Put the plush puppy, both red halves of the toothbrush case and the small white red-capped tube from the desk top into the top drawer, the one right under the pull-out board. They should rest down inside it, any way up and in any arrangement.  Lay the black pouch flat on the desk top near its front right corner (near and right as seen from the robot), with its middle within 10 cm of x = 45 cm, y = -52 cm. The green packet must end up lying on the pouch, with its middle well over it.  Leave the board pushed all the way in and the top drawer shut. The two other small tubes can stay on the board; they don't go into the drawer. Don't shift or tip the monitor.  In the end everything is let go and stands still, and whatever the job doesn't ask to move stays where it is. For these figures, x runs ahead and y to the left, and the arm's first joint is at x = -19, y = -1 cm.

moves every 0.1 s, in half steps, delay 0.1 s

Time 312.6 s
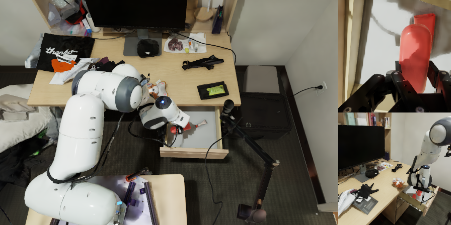C563 R518795372527596506475501597041e455641338

R521590489502492497490
R520594487502490497490
R517582491501492498490
R515578497503494500490
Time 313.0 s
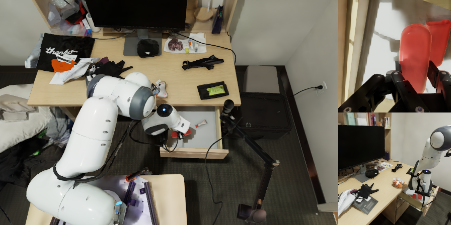C563 R519805368527596507472501596041e463649338

R515568504503494500490
R514562508504494498490
R514556508504494498490
R512550507504494498490
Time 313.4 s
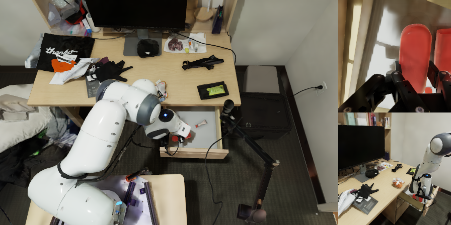C563 R520813367527596507471501596041e467656337

R512544507503496500490
R511540508
R511538508
R510538507503494500490
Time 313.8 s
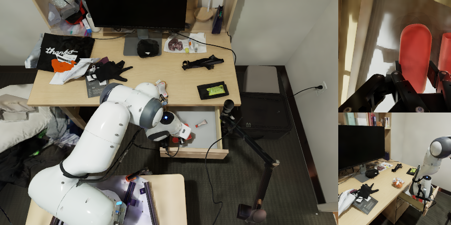C563 R521816367527596507471501596041e469660337

R508538506503494500490
R509532504
R509524504
R508520506
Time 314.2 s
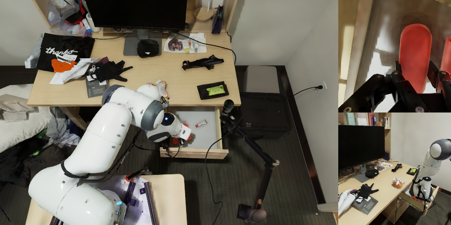C563 R521819366527596508470501595041e469662337

R506516509
R506516509
R504516508
R505514504
